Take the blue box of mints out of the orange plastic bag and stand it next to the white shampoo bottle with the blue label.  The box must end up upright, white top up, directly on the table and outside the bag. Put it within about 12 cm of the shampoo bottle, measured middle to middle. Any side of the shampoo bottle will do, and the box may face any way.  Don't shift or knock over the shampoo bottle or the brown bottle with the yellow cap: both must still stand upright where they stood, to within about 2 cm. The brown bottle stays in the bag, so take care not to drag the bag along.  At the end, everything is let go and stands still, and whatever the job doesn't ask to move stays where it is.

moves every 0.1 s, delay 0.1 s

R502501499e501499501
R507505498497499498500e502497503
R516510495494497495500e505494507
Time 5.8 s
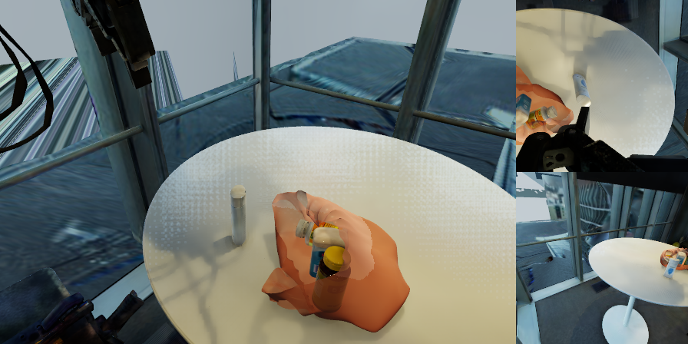C533 R457532356500595531433477570087e373482251

R527517491490494491500e509491511
R538522489487491488500e513487516
R547527488484488485500e517484521
R554530487481484483500e520482525
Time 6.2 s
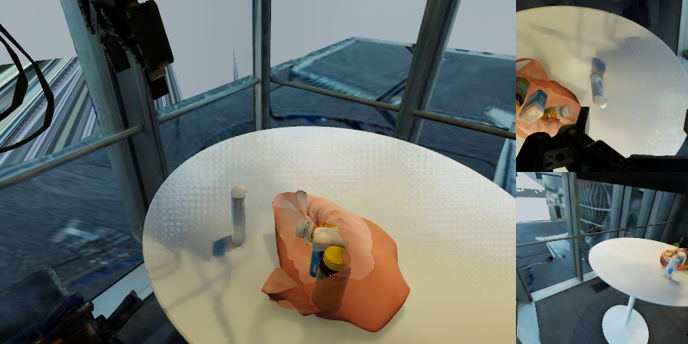C533 R464537352507597522428490568087e375480253

R559533486478480482500e523480529
R563534486475477482500e526480533
R565534486472473482500e529480537
R566534488470470483500e532481539
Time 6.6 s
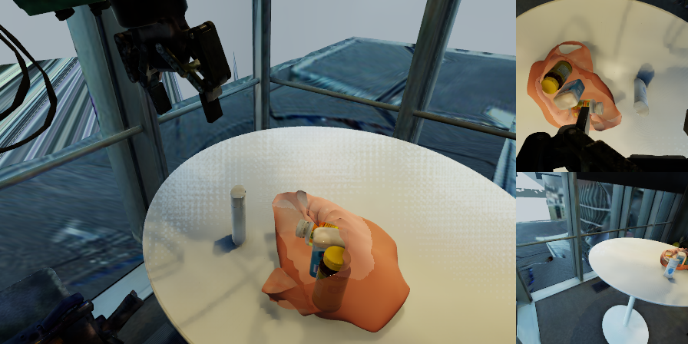C533 R482547347525597499416522549087e383475261

R565534492469466484500e534482541
R562535497468463486500e535485543
R558536502467460489500e537487544
R552539507466458491500e538490544
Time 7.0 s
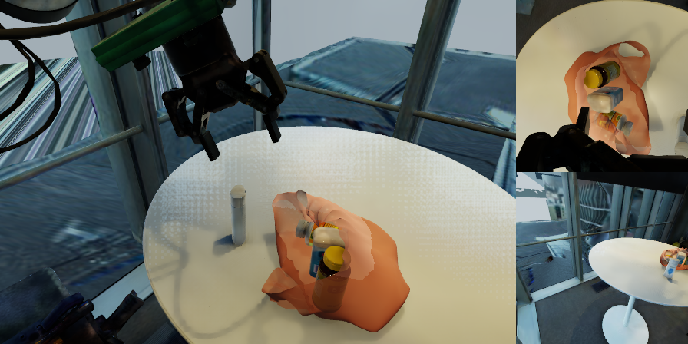C533 R500557345544588481411546506087e392470272

R546541513465456494500e539493544
R539544517466455496500e539496543
R532547521467455498500e538498541
R525549522469456500500e537501539
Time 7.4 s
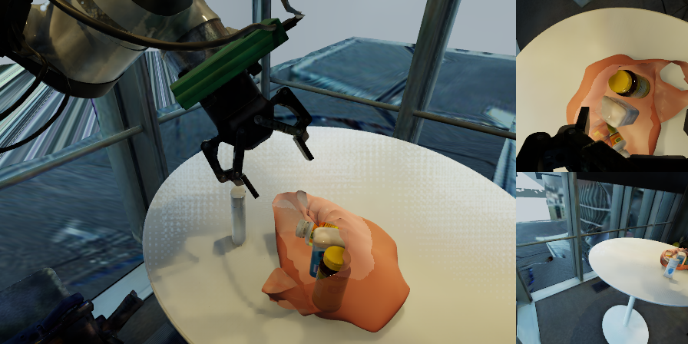C533 R512570348560576474424544452087e403468284

R518551522470458502500e535503536
R511551521472460504500e533505533
R505550520475463505500e531506530
R502546518478466505500e527507526
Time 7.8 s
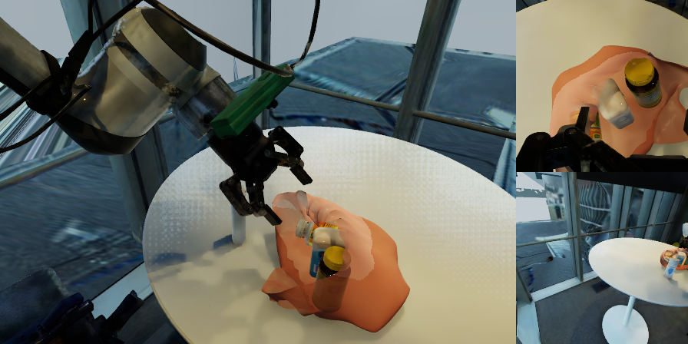C533 R515586354568570479451522416087e413469294

R499541516481470505500e524507522
R498535512484474505500e520506517
R498526510488480505500e515505513
R500517508492486503500e510504508
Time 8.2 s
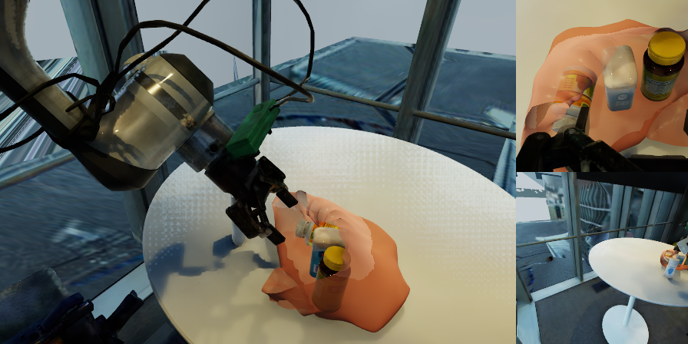C533 R514598357570570484475503403087e419471301

R502507506496491502500e506502504
R503501506499495501500
R504498505500497501500
R504497504
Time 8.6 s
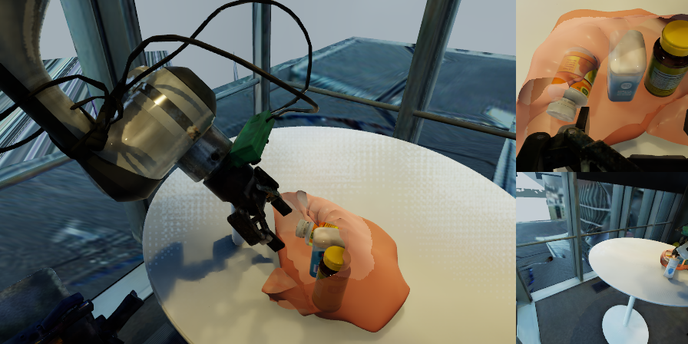C533 R513601358570570485480499402087e421471302

R503497504
R503498503
R503498503
R502499502
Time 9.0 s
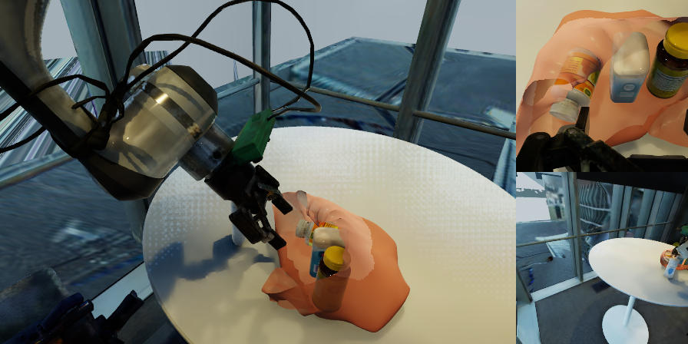C533 R514600359570570486482499402087e421471302

hold
hold
hold
hold
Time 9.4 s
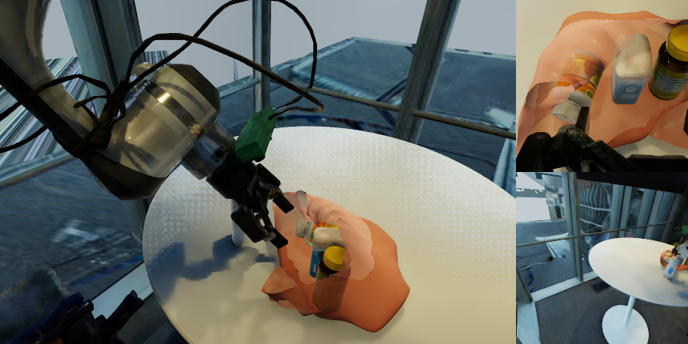C533 R514600359570571487482499402087e421472302

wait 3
R513506496501499503465
R526512493502499507465
R526512493502499507468
R528517493502500508478
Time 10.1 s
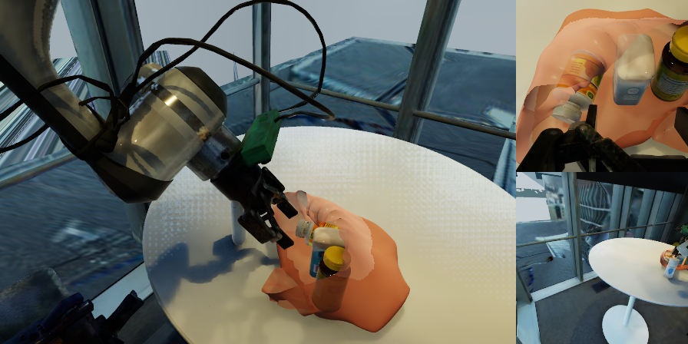C533 R518601358567574489484500401065e424472303

R525521496501500509488
R522525499501500508500
R521527500501501507500
R518525500501501504500
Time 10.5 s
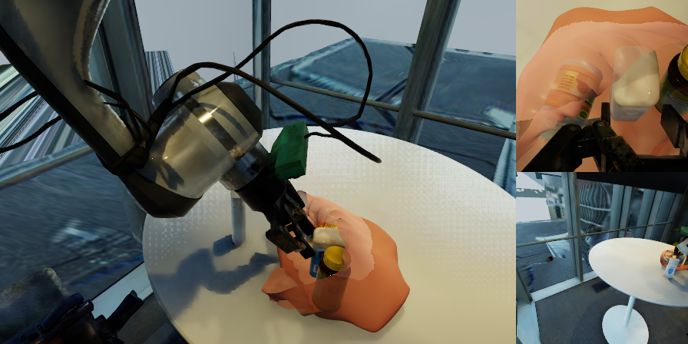C533 R525607356562578490484500401052e430475305

R515522500
R511516501
R509511501
R506506502
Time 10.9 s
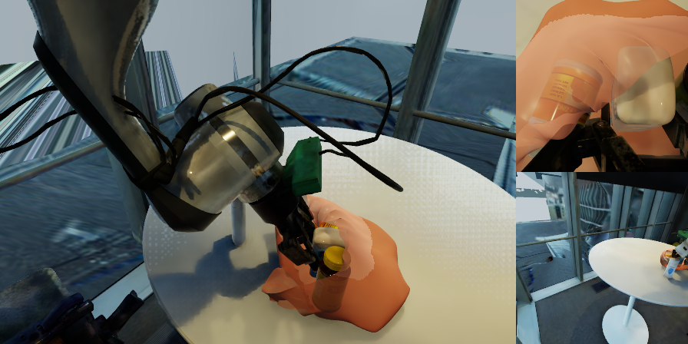C533 R528612356560580490484499401052e435478308

R504502501
R502500501
hold
R501500500501501500460
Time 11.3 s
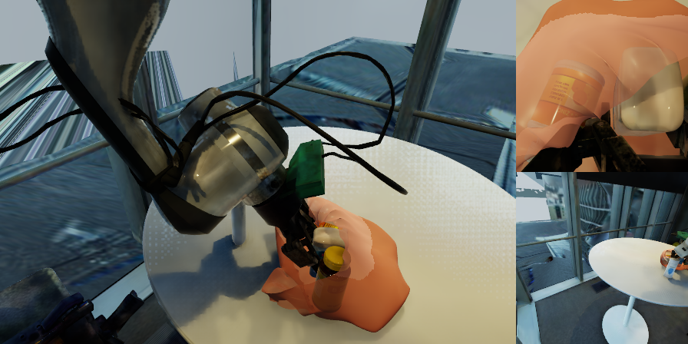C533 R529614356559580490485499401052e437479309

R501500500501502500460
R501500500501501500460
R500500501501501500460
R500500501501501500460
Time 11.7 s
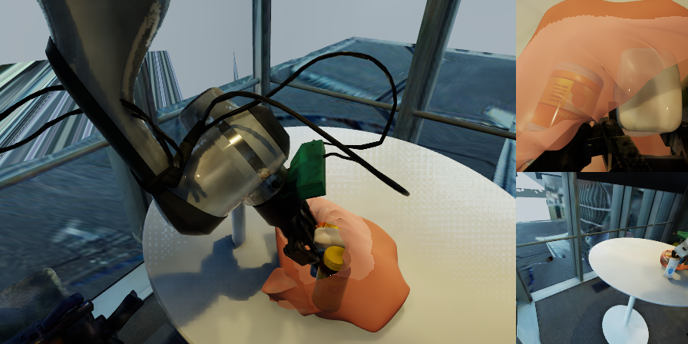C533 R530613356559580490484500401040e437479309

R499500501500501500460
hold
hold
hold
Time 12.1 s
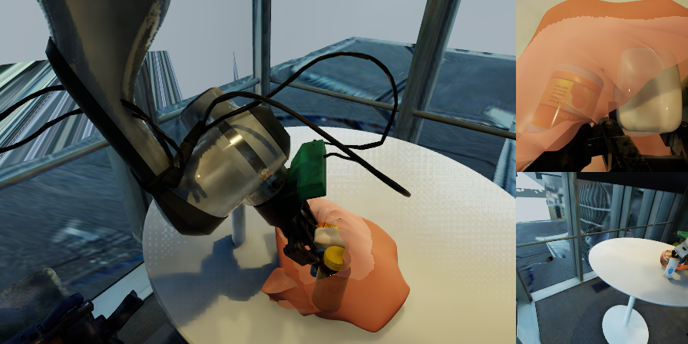C533 R530613356559580490484500401040e437479309

hold
R494494501499500496490
R488488501498500492490
R482482502497500488490
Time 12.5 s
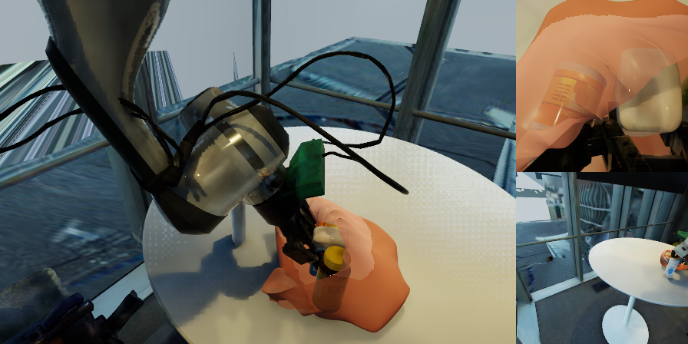C533 R529613357561579491483501401040e435478309

R476475500496500486490
R474459498497500489490
R474445497499500494490
R476428494500500502490
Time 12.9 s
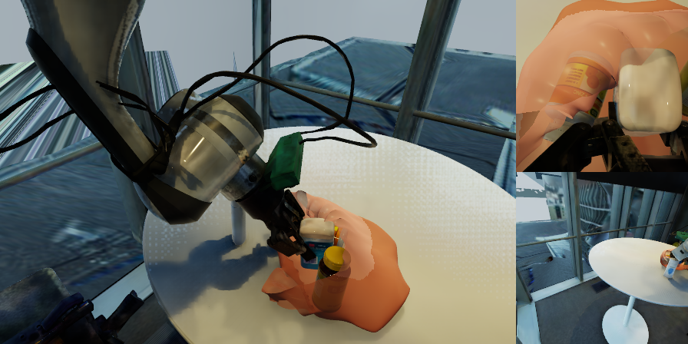C533 R524610360567574489483500401040e431476309

R477417490501500509490
R481434488500499508490
R484456487499498505490
R486481486498498502490
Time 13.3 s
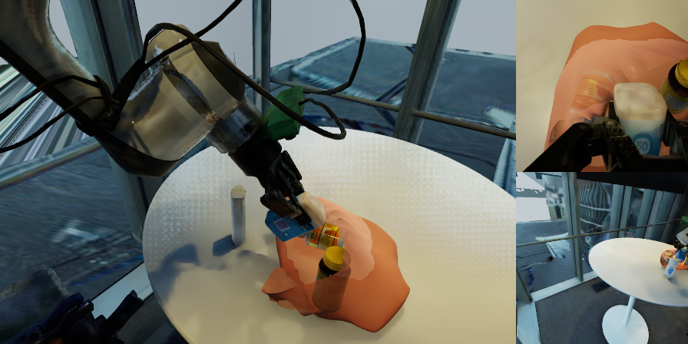C533 R521588362562578491482503402039e420471299

R488497486497499502490
R491501488497499502490
R494499489497499501490
R496496491
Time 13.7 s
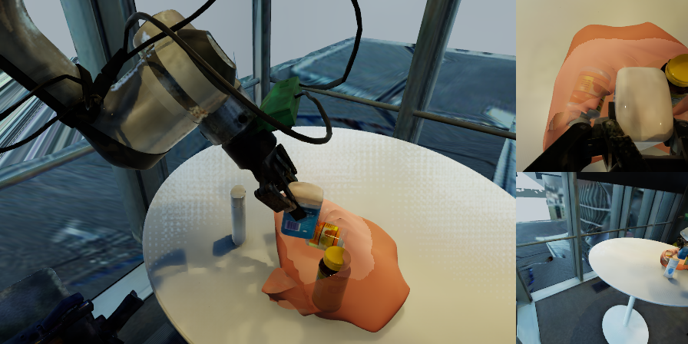C533 R518589360561579490483501401039e417470296

R498494493
R498494496
R499496498
hold
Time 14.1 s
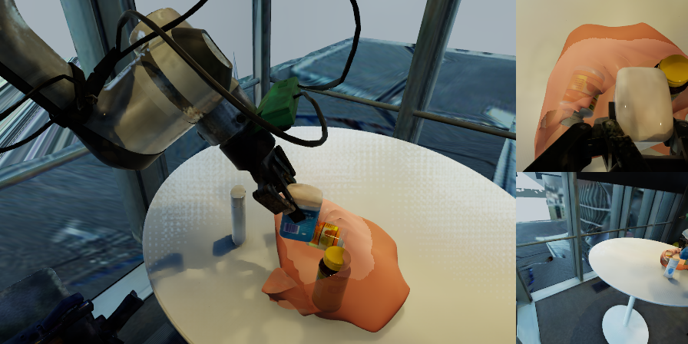C533 R518588358561579490483500401039e415469295

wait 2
R501502501
R501502501
R501502501
R501502501
R501502501
R501502501
R501502501
R488494502
R475486502
R461485502
